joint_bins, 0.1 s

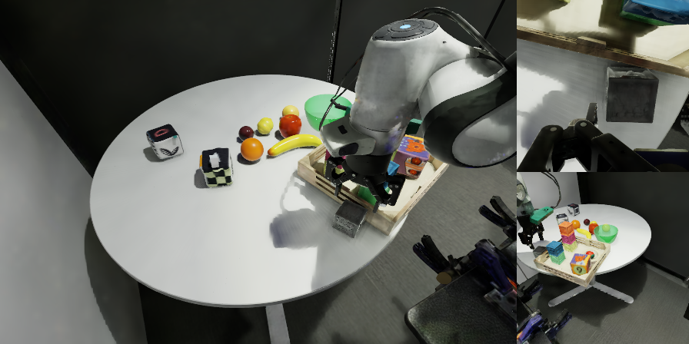R joints -7 20 31 -142 -27 158 -69, 404 223 89, -1 -1 -100, -88 -47 2, 80. Camera 163 535 554, 65 -26 -71, -44 -90 -8

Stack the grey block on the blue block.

128 128 128 128 128 128 128 232
